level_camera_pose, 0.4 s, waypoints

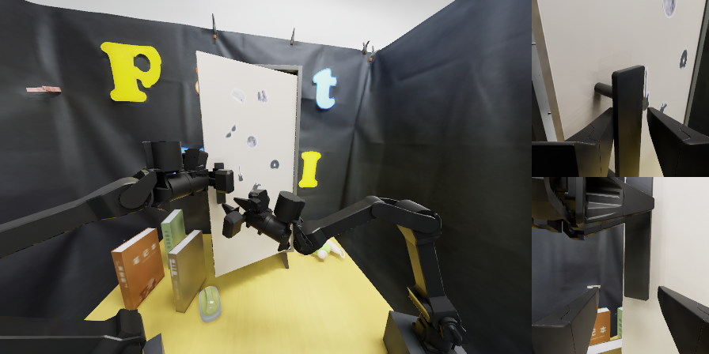R -110 186 457, -83 -24 49, 52 -3 86, 48. L -150 103 494, 37 2 93, 93 1 -37, 26. Camera 656, 0 22 98, 100 0 0
R473546364417476549552497586048 L463526374537502593593501463026

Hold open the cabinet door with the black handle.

R472546364417475550552498585048 L463526373537502593593501463025
